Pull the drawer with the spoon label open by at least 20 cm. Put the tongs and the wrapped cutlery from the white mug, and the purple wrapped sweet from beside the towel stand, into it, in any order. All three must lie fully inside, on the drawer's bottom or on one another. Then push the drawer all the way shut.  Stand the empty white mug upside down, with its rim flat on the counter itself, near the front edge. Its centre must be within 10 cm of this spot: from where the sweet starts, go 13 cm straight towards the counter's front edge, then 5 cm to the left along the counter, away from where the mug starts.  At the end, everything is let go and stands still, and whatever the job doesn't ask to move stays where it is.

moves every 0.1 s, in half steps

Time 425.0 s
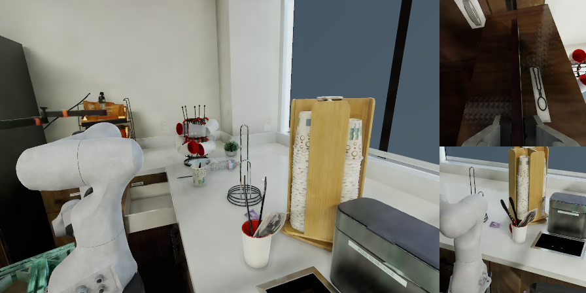C515 R355660510569516570516402506011e383556443

R429500478e444516467
R429500478
R433500479
R436500482
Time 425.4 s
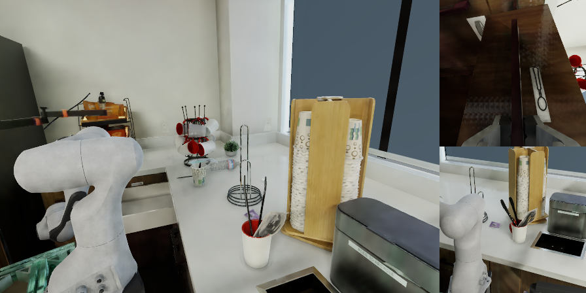C515 R342660506569516571516402506011e375559437

R461500490498502499514
R483500498500502500510e478502483
R500500503500500500528e485492493
R502500501500500500518
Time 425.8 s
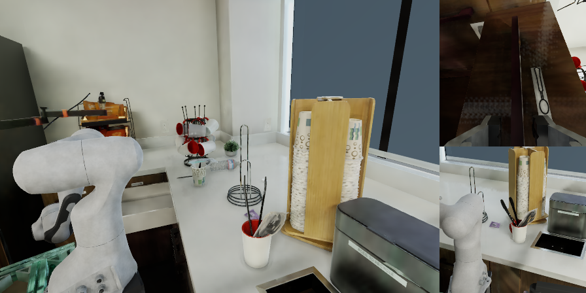C515 R338660506569516570516402506034e371560434

R478490476499500502512
R463482457
R464446459491496511507
R480420475481494518507e521372534
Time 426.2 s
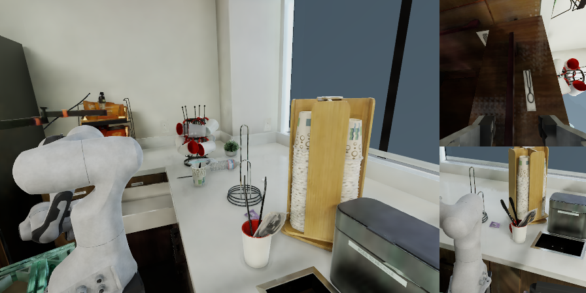C515 R331654498567522571521403511043e370553434

R510398495474494527514e558336552
R520400499472494529511
R529424488476494524512
R537440485479496521507
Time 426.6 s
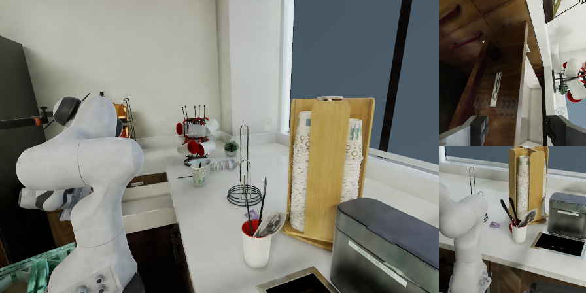C515 R334634498558547567538412529057e385524442

R550456488481496518509
R556460487481496516506
R564464487483498514507
R561466487484498515505
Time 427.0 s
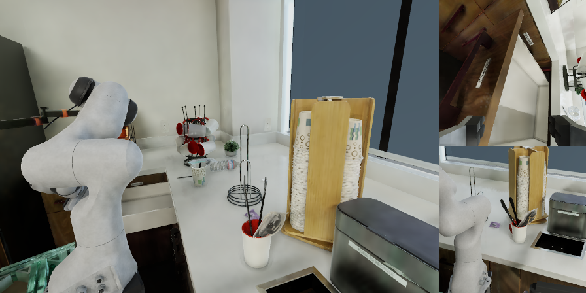C515 R345626497549562561547422540063e400509443

R561468487484498515507
R563470485484498515506
R538482490491500508500
R532484491492500506506
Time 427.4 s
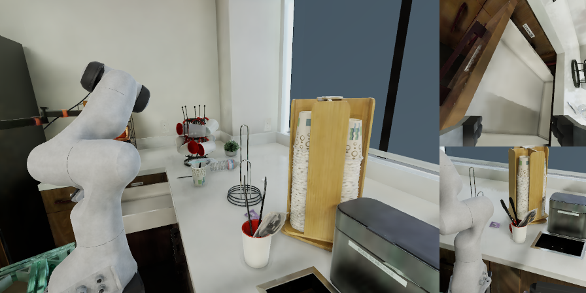C515 R356621495543571556553430547067e413498439

R528486489492500506506
R539480491489498509500
R532486496492500506500
R519492493493500505505
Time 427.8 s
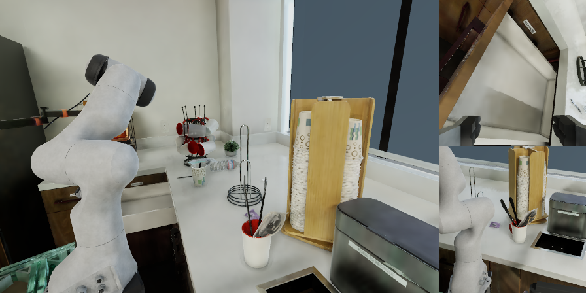C515 R361618495538576553556436552070e419494436

R512492492496500502505
R519490493496500505500
R520492496495502503500
R515496495495500503500
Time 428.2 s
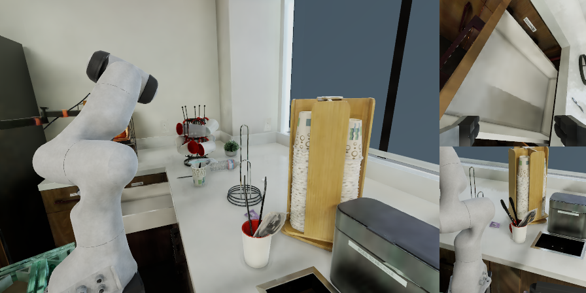C515 R364616494536578551558438553072e422491435

R512494495
R515492495497500503500
R515494495497502503500
R508498497
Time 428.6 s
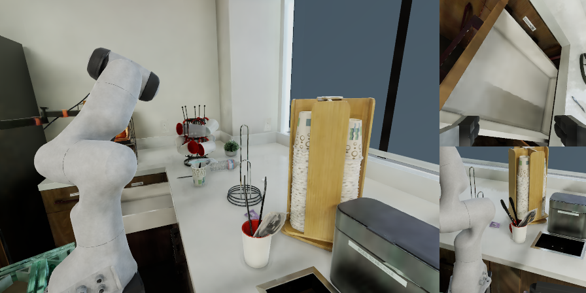C515 R366615494535579550559440554072e424490433

R504500495
R498502496
hold
hold
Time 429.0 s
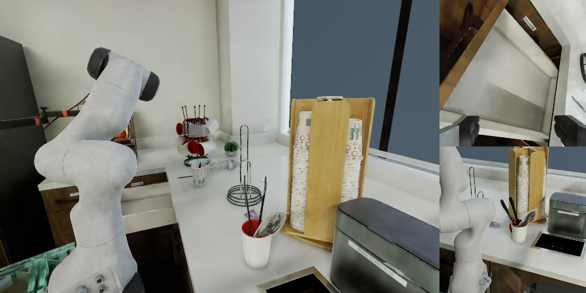C515 R366614493535579550559440554072e424489433

hold
hold
hold
hold
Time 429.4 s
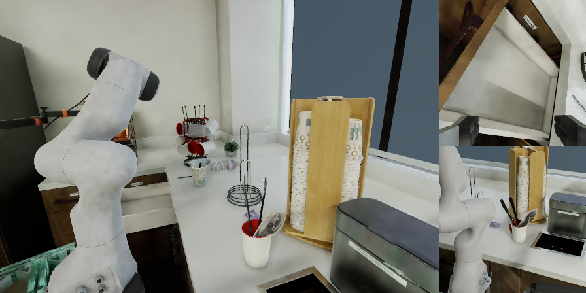C515 R366615493535579550559440554072e424489433

hold
R510500501498500499500e503496497
R532500506497502495500e504492493
R565500511492504488500e506486487
R597496513492508482500e507478480
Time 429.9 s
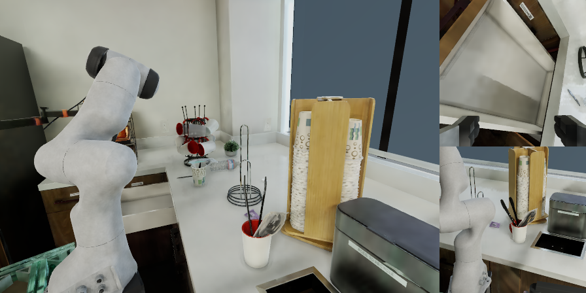C515 R376615495542578546556438554072e424487431

R626492513489512480500e509472474
R651484512486514477500e509468468
R672474509481518476500e510464461
R691462499481522476500e511460454
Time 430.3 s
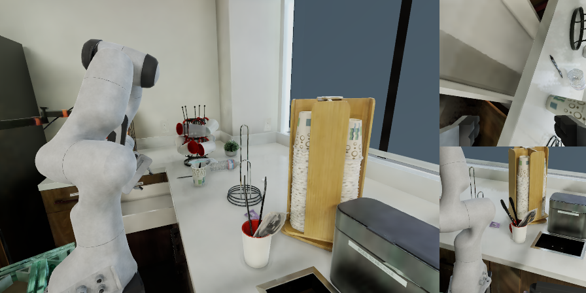C515 R410610498561573531552434554072e426481424

R702448484479528479500e509458447
R710434468478532483500e508454438
R713420452478534489500e508454430
R708410431480536496500e507454421
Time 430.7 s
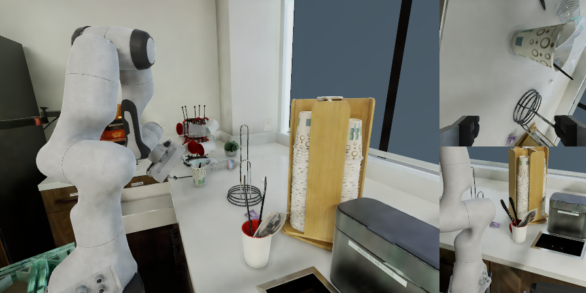C515 R456595490574567503557435550072e428471410

R698406409483540504500e504456413
R682400393488540511500e502460406
R665402376493538518500e498464401
R646410362499538523500e494470394
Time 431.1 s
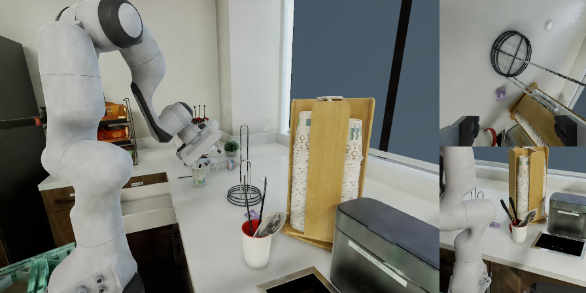C515 R495573466565573476575444534072e429463390

R624418353506536529500e489478393
R598428352514530533500e489486387
R578440348521528537500e487492380
R564450346530522536500e481500378
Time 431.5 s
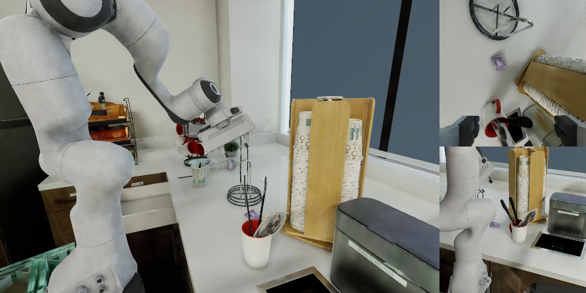C515 R516558435539588474592461507072e426461367

R543466365534516532500e476510390
R527480380536514529500e477516398
R519488389539510528500e477522404
R511494401540506524500e475528410
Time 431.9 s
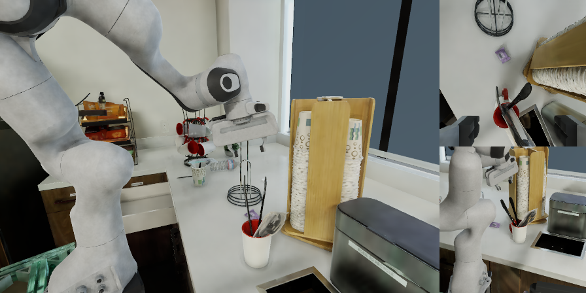C515 R522553409518598498598482489072e421464345

R504502416540504518500e474530420
R498506432538504514500e475532428
R496508444535502512500e477530441
R495508456530502508500e481528452
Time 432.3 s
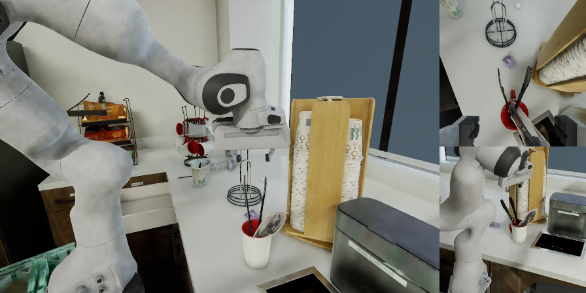C515 R522554395508597525598496482072e416471330

R496508468524502505500e485522463
R496506478516500503500e488516474
R498504487509500502500e493510486
R498502496e495502496
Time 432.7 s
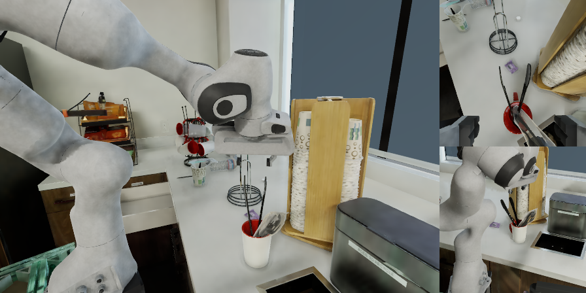C515 R521554391506593536598501481072e414474325

hold
hold
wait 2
R502526504
R504550511
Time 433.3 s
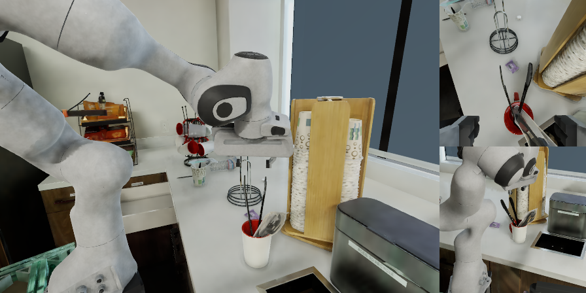C515 R521557392506593535598501481072e415474326

R506568518
R507564519
R507560517501498498505
R505562515501498498505
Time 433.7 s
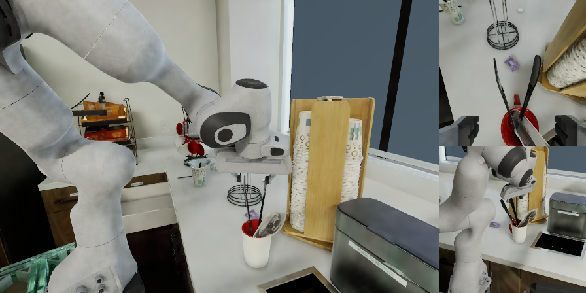C515 R522571396506593535598501482073e424471331

R506564518500500500505
R506564518
R507558519
R507550517
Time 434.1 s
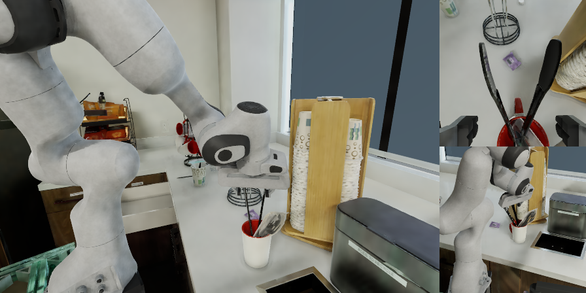C515 R523583399505593535598501482075e435469337

R505538512
R505532510
R505526507
R505522507
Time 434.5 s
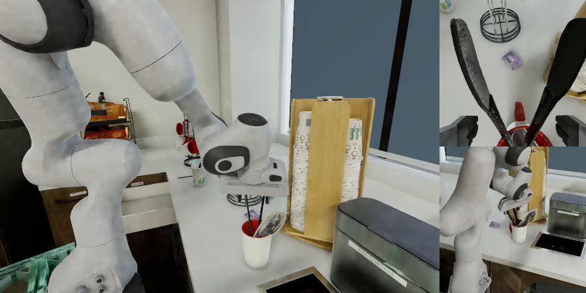C515 R523589401506593535598501482075e442469341

R503516505
R503514505
R503514503
R503514503
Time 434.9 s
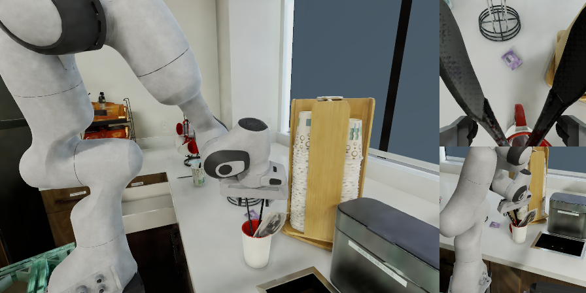C515 R523592403506593536598501482075e445470342

R502514504
R502510504
R503504503498500499495
R504500498498500499495
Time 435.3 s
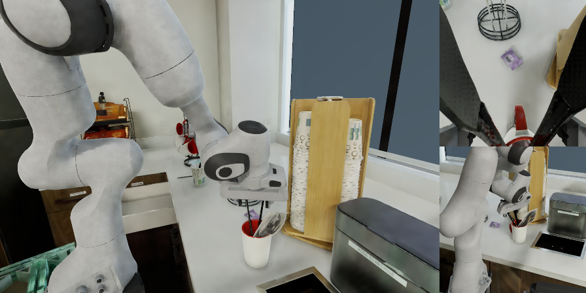C515 R524593403506593535598501482069e447470343

R501500498500500500491
R500502500500500500491
R500502500500500500491
R500500500500500500491
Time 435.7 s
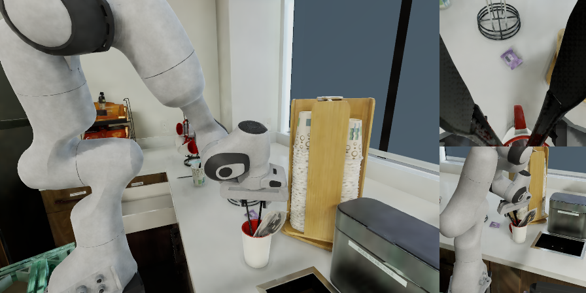C515 R524594403506593535598501482053e447470343

R500500500500500500491
R500500500500500500491
R500500500500500500491
R500500500500500500495
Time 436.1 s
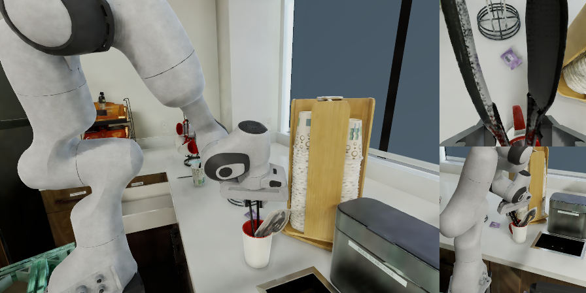C515 R524594403506593535598500482037e447470343

R500500500500500500491
R500500500500500500491
R500500500500500500491
R500500500500500500491
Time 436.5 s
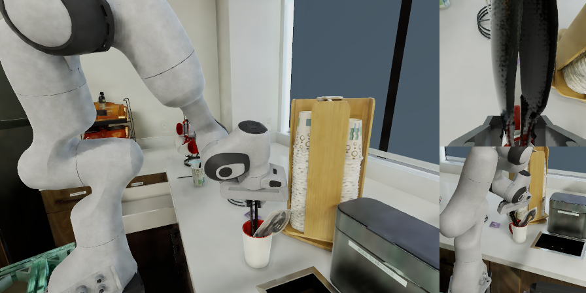C515 R524594403506593535598500482023e447470343

R500500500500500500491
R500500500500500500491
R500500500500500500495
R500500500500500500495
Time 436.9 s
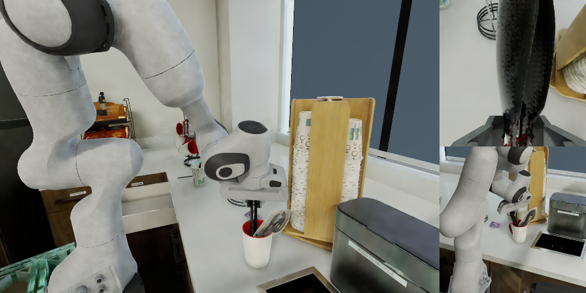C515 R524594403506593535598500482022e447470343

R500500500500500500495
R500500500500500500506
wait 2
R502480510
R503460521
R505440525
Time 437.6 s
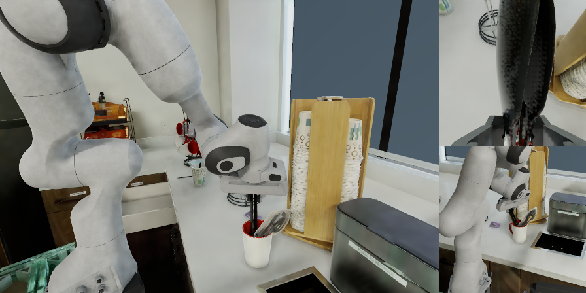C515 R524588406506593536598500482022e444469343

R504436522
R503416518
R501400520
R484408510494498500500
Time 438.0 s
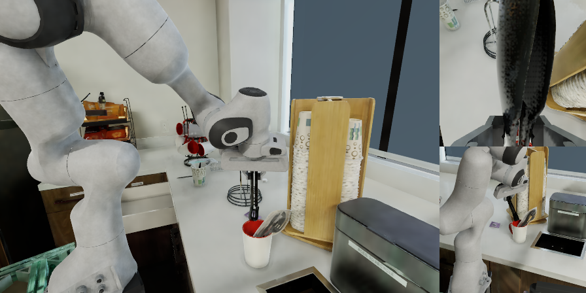C515 R525571411506593535598500483022e434468340

R465432504489494501500
R451466502486494501500
R456480499486496501500
R463490494487496500500
